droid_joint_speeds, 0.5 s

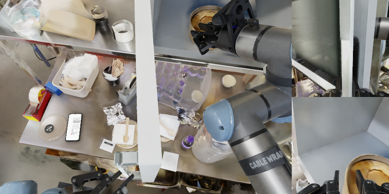R joints -58 -78 -99 -36 98 -21, 541 -83 600, 63 56 -53, 75 -63 22, 30. L joints -160 -37 -133 -23 124 -7, 113 44 595, 80 -58 -18, -59 -81 0, 20. Camera 77 -6 1040, 45 8 -89, 17 -99 0

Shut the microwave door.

[-0.06, 0.34, -0.17, -0.17, 0.07, -0.03, 0.66, 0.00, 0.00, 0.00, 0.00, 0.00, 0.00, 1.00]
